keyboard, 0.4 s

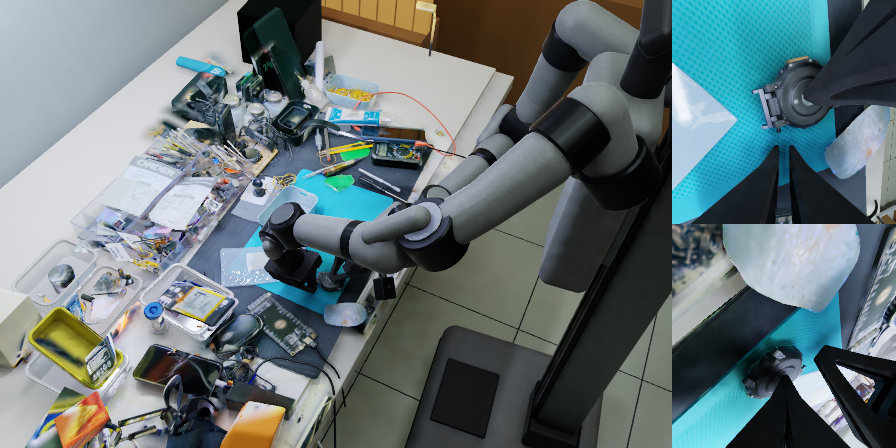R 4 1043 784, -62 78 -10, -63 -57 -52, 0. L -42 1049 759, 40 92 -2, 77 -35 -54, 7. Camera 1068, 1 75 66, 100 -1 0

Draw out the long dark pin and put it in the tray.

R> d6 f13 w5 L> d1 f2 w2
